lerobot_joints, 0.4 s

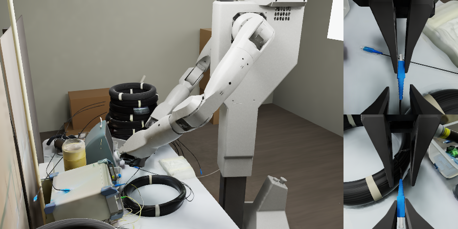R joints -27 -32 71 73 -28 0 22, 497 26 95, 26 79 -55, 95 -31 -1, 9. L joints 45 32 -86 -57 24 -20 54, 512 65 98, -23 -73 -64, -95 30 0, 24. Torso joints -100. Base. Camera 444 1633 935, -6 -94 -34, -100 6 0
{"right_j1.pos": -27.0, "right_j2.pos": -31.8, "right_j3.pos": 71.4, "right_j4.pos": 72.6, "right_j5.pos": -28.4, "right_j6.pos": 0.2, "right_j7.pos": 22.4, "right_grip.pos": 10, "left_j1.pos": 44.5, "left_j2.pos": 31.9, "left_j3.pos": -86.1, "left_j4.pos": -57.1, "left_j5.pos": 23.9, "left_j6.pos": -19.7, "left_j7.pos": 54.4, "left_grip.pos": 26, "t1.pos": -100.0, "forward.pos": 0.0, "left.pos": 0.0, "turn_left.pos": 0.0}

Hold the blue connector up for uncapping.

{"right_j1.pos": -27.0, "right_j2.pos": -31.8, "right_j3.pos": 71.4, "right_j4.pos": 72.6, "right_j5.pos": -28.4, "right_j6.pos": 0.2, "right_j7.pos": 22.4, "right_grip.pos": 0, "left_j1.pos": 44.1, "left_j2.pos": 31.2, "left_j3.pos": -86.3, "left_j4.pos": -56.6, "left_j5.pos": 23.7, "left_j6.pos": -19.7, "left_j7.pos": 53.9, "left_grip.pos": 27, "t1.pos": -100.0, "forward.pos": 0.0, "left.pos": 0.0, "turn_left.pos": 0.0}
